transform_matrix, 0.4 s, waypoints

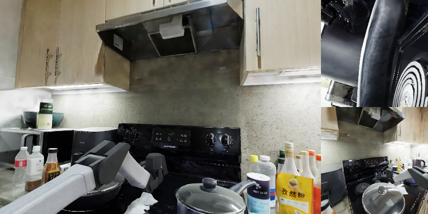R 639 -11 73, 69 72 2, 21 -18 -96, 18. Camera -135 -333 317, 97 22 8, 22 -98 3
matrix: 0.689 0.215 0.693 0.639 -0.670 -0.178 0.721 -0.011 0.278 -0.960 0.021 0.073; gripper: 0.018

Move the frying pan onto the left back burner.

matrix: 0.707 0.152 0.690 0.639 -0.686 -0.087 0.722 -0.011 0.170 -0.984 0.043 0.122; gripper: 0.000
